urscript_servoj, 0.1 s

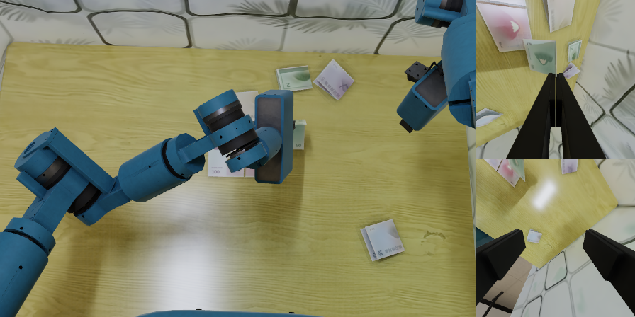R joints -115 -110 -94 102 -154 -56 125, 438 -279 287, -1 1 -100, 70 -71 -2, 68. L joints 24 106 137 80 -28 -104 29, 450 -70 156, 47 -25 -85, 88 3 47, 1. Camera 66 5 1229, 28 1 -96, 4 -100 0
servoj([-2.0122, -1.9267, -1.6461, 1.7802, -2.6903, -0.9769, 2.1830]) # right
rq_move(14) # right
servoj([0.4116, 1.8523, 2.3989, 1.4009, -0.4843, -1.8137, 0.5081]) # left
rq_move(253) # left

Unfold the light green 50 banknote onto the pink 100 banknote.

rq_move(10) # right
servoj([0.4187, 1.8200, 2.3624, 1.4290, -0.5293, -1.8384, 0.5235]) # left
rq_move(255) # left
